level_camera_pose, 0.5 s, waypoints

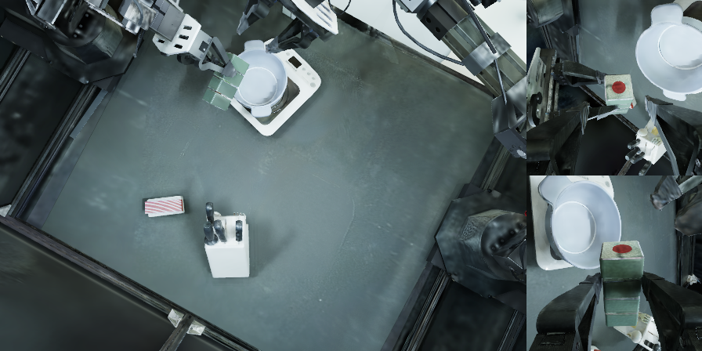R -68 609 237, 70 68 -22, 55 -70 -45, 37. L -10 571 278, -69 70 -18, 72 66 -20, 54. Camera 778, 0 100 9, 100 0 0
R483652309570568478555430455037 L498643319431570482572566480054

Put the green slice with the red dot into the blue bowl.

R482652308570567476554428455000 L494644317429567480570568478055
